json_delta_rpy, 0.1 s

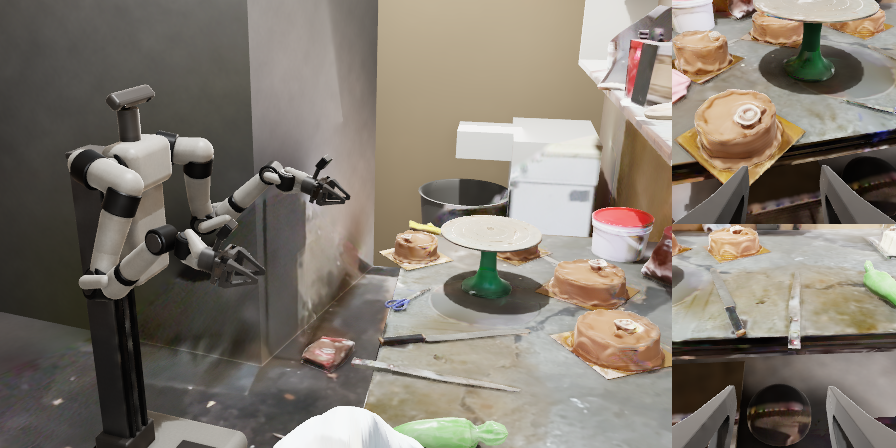R 558 -309 190, 97 10 -23, 10 -99 0, 49. L 559 302 188, 97 -5 -24, -5 -100 0, 39. Base. Camera 1240 -1683 871, -32 88 -34, 94 34 0

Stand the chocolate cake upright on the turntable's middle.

{"right": {"grip": 0.56}, "left": {"grip": 0.44}, "base": {"forward": 4.2, "left": -2.5, "turn_left": -0.1}}
